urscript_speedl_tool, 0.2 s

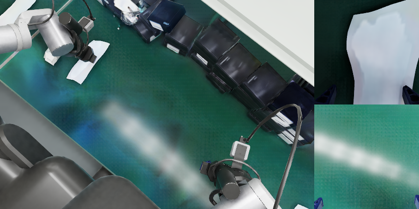R 208 890 -15, 10 94 32, 95 0 -32, 94. L -271 1006 396, 10 98 17, 87 0 -49, 68. Camera 1026, 0 98 20, 100 0 0

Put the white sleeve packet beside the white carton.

speedl(in_tool([0.000, 0.000, 0.000, 0.00, 0.00, 0.00]), a=5) # right
rq_move(23) # right
speedl(in_tool([-0.001, 0.002, -0.001, 0.00, 0.00, 0.02]), a=5) # left
rq_move(28) # left
